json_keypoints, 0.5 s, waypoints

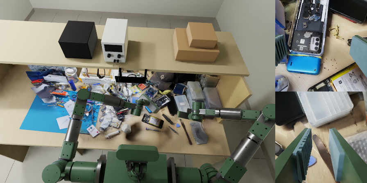R 437 -352 100, 46 -7 -88, -18 -98 -1, 21. L 518 -126 100, 40 -44 -80, -74 -67 0, 77. Camera -108 11 1195, 56 0 -83, 4 -100 3
{"right": {"points": [381.6, -342.7, 206.5, 440.5, -331.5, 100.6, 433.3, -371.8, 100.2]}, "left": {"points": [470.4, -73.2, 196.3, 482.5, -158.7, 99.8, 554.3, -93.2, 99.8]}}

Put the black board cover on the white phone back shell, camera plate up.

{"right": {"points": [381.5, -342.6, 206.5, 440.3, -332.0, 100.5, 433.3, -371.2, 100.2]}, "left": {"points": [459.3, -69.5, 202.1, 475.4, -157.5, 108.9, 545.6, -92.2, 108.7]}}
